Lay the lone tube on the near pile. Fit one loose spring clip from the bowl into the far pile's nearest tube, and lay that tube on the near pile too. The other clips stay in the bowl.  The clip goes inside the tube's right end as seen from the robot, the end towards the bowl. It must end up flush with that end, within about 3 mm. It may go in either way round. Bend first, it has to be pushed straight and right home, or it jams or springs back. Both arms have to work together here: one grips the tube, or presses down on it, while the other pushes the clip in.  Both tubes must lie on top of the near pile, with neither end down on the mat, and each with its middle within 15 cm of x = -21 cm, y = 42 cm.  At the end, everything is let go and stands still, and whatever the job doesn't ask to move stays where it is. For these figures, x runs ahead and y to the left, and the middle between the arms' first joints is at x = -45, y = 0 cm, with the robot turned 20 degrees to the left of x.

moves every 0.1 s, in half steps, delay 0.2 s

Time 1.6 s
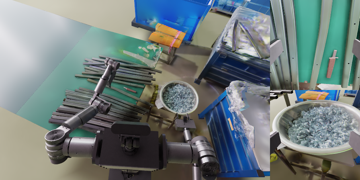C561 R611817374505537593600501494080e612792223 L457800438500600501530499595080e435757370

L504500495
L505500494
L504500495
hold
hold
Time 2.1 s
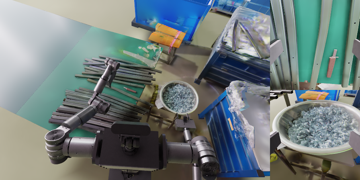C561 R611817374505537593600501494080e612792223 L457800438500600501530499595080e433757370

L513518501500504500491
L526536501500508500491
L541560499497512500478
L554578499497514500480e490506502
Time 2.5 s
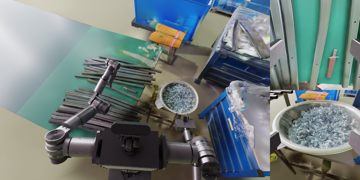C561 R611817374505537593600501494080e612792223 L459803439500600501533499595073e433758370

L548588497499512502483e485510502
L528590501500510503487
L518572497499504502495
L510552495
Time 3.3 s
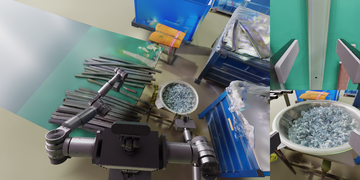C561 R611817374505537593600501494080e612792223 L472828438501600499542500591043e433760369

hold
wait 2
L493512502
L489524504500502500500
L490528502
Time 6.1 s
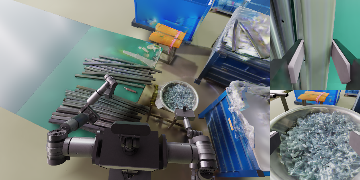C561 R615818403505538592600500494080e613806257 L452819411500600500532500595028e410782359

R508492579445494499500 L434496400500490500490
R509494574440494498500 L437496402501490498490e452544442
R508490573442492500500 L456516432500492500490e450532454
R508490570445492499500 L473536464
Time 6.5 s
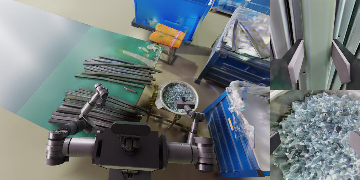C561 R615824414501571570600500498080e614809290 L440817393500600501524499597028e402793348

R505490555460494500500 L488532484
R503490542473496500500 L495522493
R500494521486498501500 L498510499
R499492510 Le486496504
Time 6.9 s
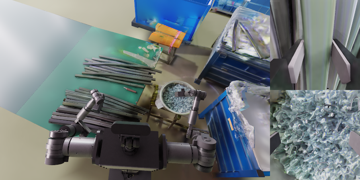C561 R617826425499593536600500504080e616797327 L434823385500600500521500598028e395798341

Le486496504
hold
hold
hold
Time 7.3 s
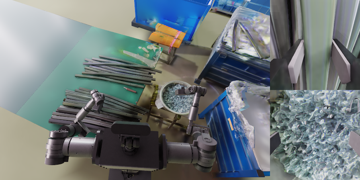C561 R617825427499594535600500504080e617794332 L434823385500600500521500598028e393798341

L500500500500500500514
L500500500500500500511
L499500502500500500505
hold
hold
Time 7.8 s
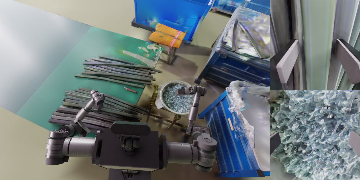C561 R617825427499594535600500504080e617794332 L434823385500600500521500598040e393798341

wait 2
L500472503
L499446504
L499448550505498497500
L496462592508498497500e480450562
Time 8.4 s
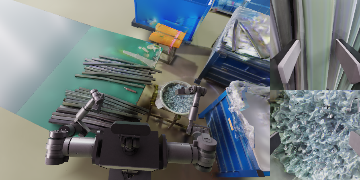C561 R617825427499594535600500504080e617794332 L433819385499600500522501598039e393795345

R495514485494514500486 L489480616508498499500e467444562
R491528471487526502486 L482494630510496501500
R480544453478540504467 L482500633511496499500
R476556439472554505470 L483502632511496499500
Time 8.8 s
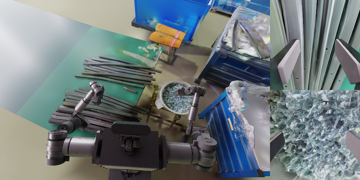C561 R617828424501595531600500494068e614795331 L433814408502600506520494598039e392785355

R474562454479544506476 L483500629508496499500
R478564465485530505483 L485500630508496499500
R487560478490514502494 L486498631508496499500
R494556492 L486498629508496499500e533436547
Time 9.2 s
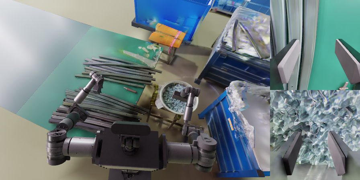C561 R613841413505599513592500461025e608796330 L430816436502599513518486597039e391774365

R497532495 L488506623508496499500e541434544
R498508496 L495516618507496498500
L496520587
L498518557
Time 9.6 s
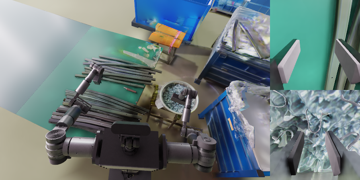C561 R612848412505599511592500460024e606798328 L426819463503598520516480597039e397761374

L502510525
L502496504
hold
hold
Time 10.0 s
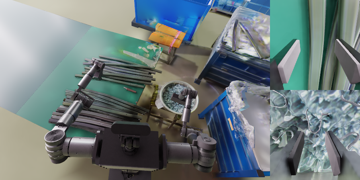C561 R612848412505599511592500460024e606798328 L426821471503598520515479597039e402752379

L492524506
L482546511
L481548510500500500500
L486544509
L495536506
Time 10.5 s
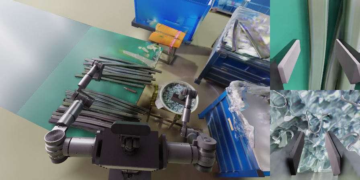C561 R612848412505599511592500460024e606798328 L423828473503598521515479597039e403750379

L500530503
R500514500500498500500 L527516494500502500500
R500526500500496500500 L550504482
R501526498 L569504478500506500500
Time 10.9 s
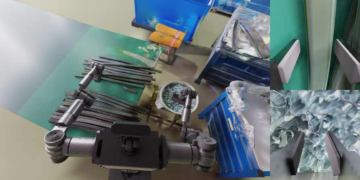C561 R612848412505599512592500460024e606798328 L423834474503598521515479597039e406749380

R501522498 L578506478500508500500
R498512499 L571502482500508500500
R498504499 L561502485498506499500
L533500492
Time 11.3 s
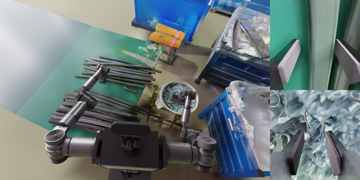C561 R612852412505599512592500461024e606798327 L437835470504598521519478596039e410753378

L510500498
hold
hold
hold
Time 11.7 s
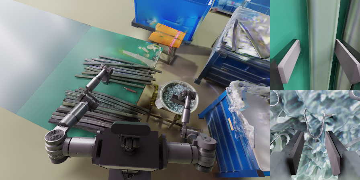C561 R612853412505599511592500461024e606799327 L444835468505598521521479595039e414754377

R500504500 L500500500500500500461
R500508500 L500500500500500500461
R501506498500500500476 L500500500500500500472
R500502500500500500476 L500500500502500501471
R500500500500500500487 L500500500500500500471
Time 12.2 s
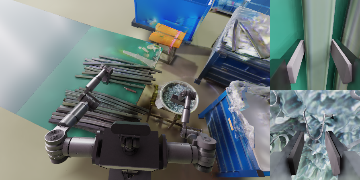C561 R612854412505599512592500461019e606799327 L444835468505598521521479595030e414753377

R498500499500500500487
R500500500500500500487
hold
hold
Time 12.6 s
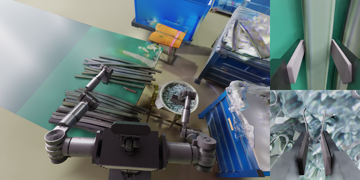C561 R612854412505599512592500461014e606799327 L444835468505598521521479595030e414754377

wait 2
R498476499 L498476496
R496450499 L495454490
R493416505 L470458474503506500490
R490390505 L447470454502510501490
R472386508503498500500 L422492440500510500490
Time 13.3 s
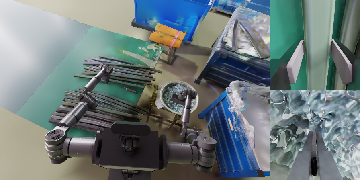C561 R611844411505599511592500461000e605797330 L442827465505598521523479595030e407759375

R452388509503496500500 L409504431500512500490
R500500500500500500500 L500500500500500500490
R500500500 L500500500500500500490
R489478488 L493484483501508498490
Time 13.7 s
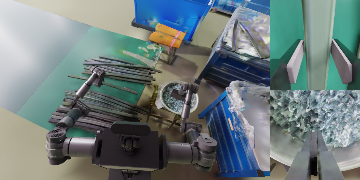C561 R606829413505599513593500463000e604793336 L429828456504598519526480595030e394770369

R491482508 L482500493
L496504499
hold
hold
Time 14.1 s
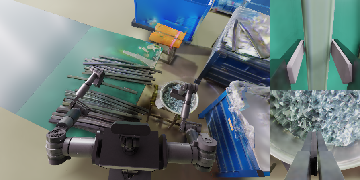C561 R605826411505599511593500462000e604793336 L429826455506598520529479593030e393770369

hold
R516522509500500500514
R534544516502500501511
R539568516502502501515
R541586514500502500512
R524578505
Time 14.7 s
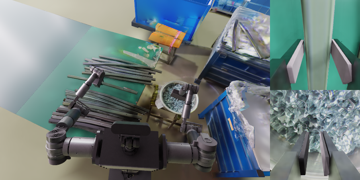C561 R609833414505599512592500462016e605793335 L429826455506598520529479593030e393770369

R510566498
R503536497
R500510497
hold
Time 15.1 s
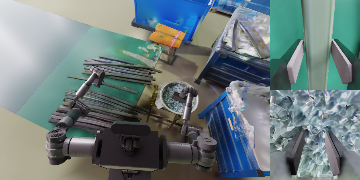C561 R614848415505599511592500461023e607796331 L429826455506598520529479593030e393770369

hold
R499510502
R496522502500498500500
R496524499
R498520496
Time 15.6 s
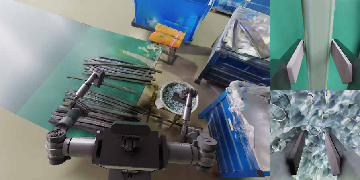C561 R614849416505599512592500461023e607796331 L429826455506598520529479593030e393770369

R500510497
hold
hold
hold
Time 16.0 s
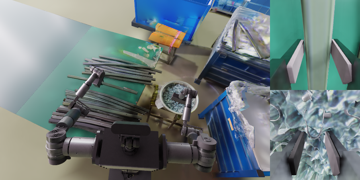C561 R614852416505599512592500462023e607797330 L429826455506598520529479593030e393770369

R500506500
R497512500
R498508499500500500476
R500502500500500500476
R500502500500500500487
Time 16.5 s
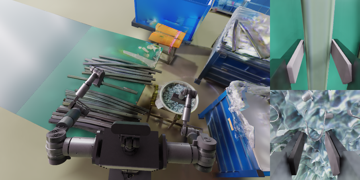C561 R614854416504599512592500462014e607797330 L429826455506598520529479593030e393770369

R500500500500500500487
R500500500500500500487
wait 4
R498474499 L482504487
R496450499 L466508475500502500490
R495416503 L461520474500504500490
R490388505 L463528476
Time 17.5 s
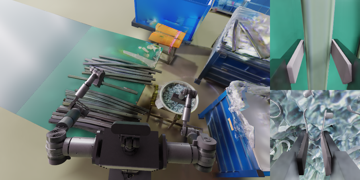C561 R614851415504599511592500462014e606796330 L428825453507598521530478593030e392771368

R471382506503498500490 L478532483
R454386507503494500490 L489534491
R429420505504464501490 L495520496
R415452503506438502490 L497506497
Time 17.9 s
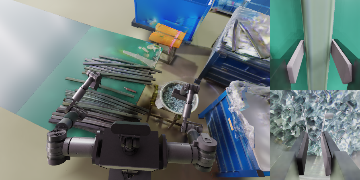C561 R608826414504599511593500464014e605792337 L422832449507598520532479592030e386776363

R401478498504432501490
R386492496504432501490
R381500494504432501490
R378500494504430501490
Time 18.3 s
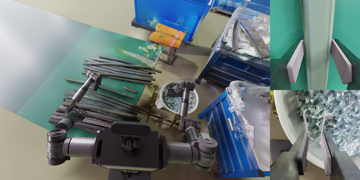C561 R590820414497599514600502507014e601790340 L422833448507598519532479593030e386777362

R378500494503430500490
R381500494502430501490
R379498493503430503490
R378498494504432501490
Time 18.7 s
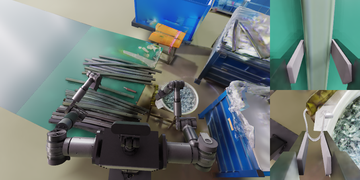C561 R561820412488599512578502563014e593789342 L422833449507598519532479593030e386777362

R378498494504432501490
R379498495503432503490
R392510502502446501490
R403518508502462501490
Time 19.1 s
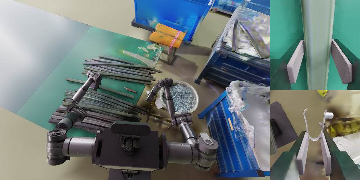C561 R538821411482598508541500591014e585785345 L422833449507598519532479593030e386777362

R427524508500482500490
R447524509
R471512506
R492502501
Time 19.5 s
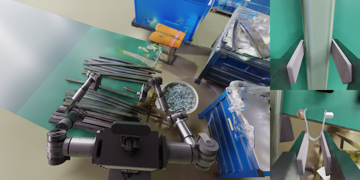C561 R519826414480598504518499598014e576779348 L422833449507598519532479593030e386777362

hold
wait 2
R500516503
R501532508500498500490
R501534508
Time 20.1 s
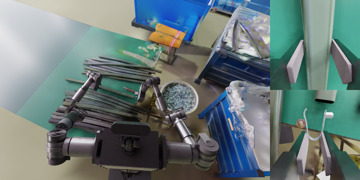C561 R517826414480598504518499598014e574778348 L422833449507598519532479593030e386777362

R499530507500496500490
R493518505
R489506504
R492502501
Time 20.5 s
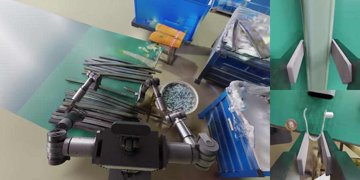C561 R517833416480598504516499599014e574778348 L422833449507598519532479593030e386777362

R496498502
R500500500
hold
hold
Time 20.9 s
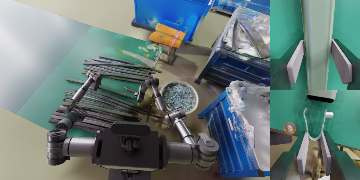C561 R516833416480598504516499599014e573778348 L422833449507598519532479593030e386777362

R493500502
R486498504500498500490
R486498504
R489498504
R493498508
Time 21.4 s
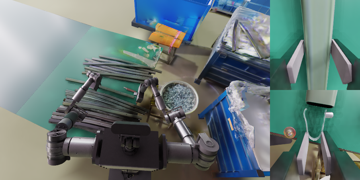C561 R514833417480598504515499599014e572776349 L422833449507598519532479593030e386777362

R499500513
R498500509
R492498503
R492498501
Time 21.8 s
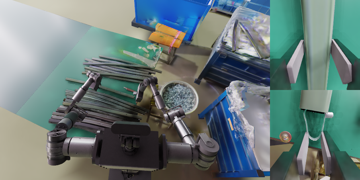C561 R513833418480598504515499599014e571775350 L422833449507598519531479593030e386777362

hold
hold
hold
R497500500500502500490
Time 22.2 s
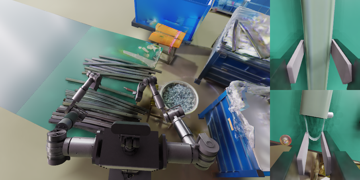C561 R512833419480598504515499599014e570774350 L422833449507598519532479593030e386777362

R493500499500506500490
R491500498500508500490
R493500499500508500490
R493500499500508500490
R490500499500508500490
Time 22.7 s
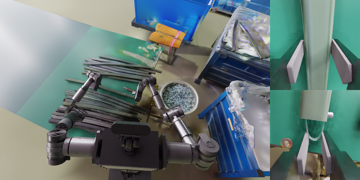C561 R511833418481598505520499598014e569774350 L422833449507598519532479593030e386777362

R490500499500508500490
R493500499500508500490
R496500499500506500514
R497500500500502500511
